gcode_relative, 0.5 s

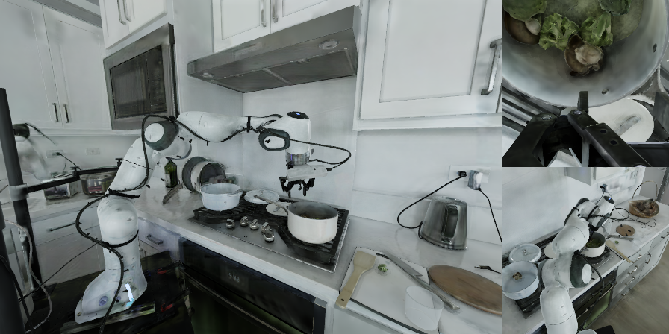R 641 -287 211, 29 23 -93, -84 52 -14, 59. Camera 61 -819 459, 54 83 -16, 84 -55 -1

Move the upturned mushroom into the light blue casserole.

G91 G1 X11.9 Y0.3 Z-18.4 A-0.1 B0.1 C7.3 S58.6
